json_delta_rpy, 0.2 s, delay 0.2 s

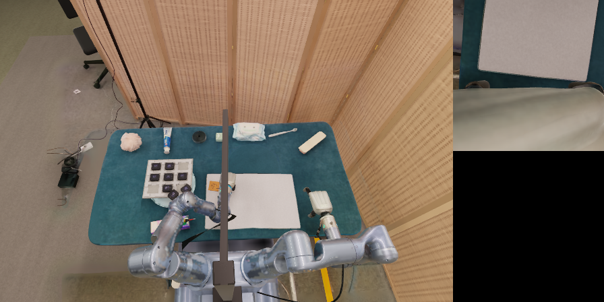R 287 -392 142, 23 38 -90, 95 9 29, 103, tips -24 69 138, -34 157 144, -32 80 87, -47 77 77, -62 78 66. L 442 -36 15, -3 -17 -99, 97 -23 1, 53, tips 1 85 127, 17 132 144, 24 77 98, 36 78 78, 52 78 69. Camera -129 -8 1287, 53 -1 -85, -3 -100 -1

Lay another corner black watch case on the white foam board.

{"left": {"position": {"x": -4.0, "y": 16.9, "z": 19.4}, "rotation": {"roll": 0.1, "pitch": 0.2, "yaw": -1.9}, "grip": 0.66}}
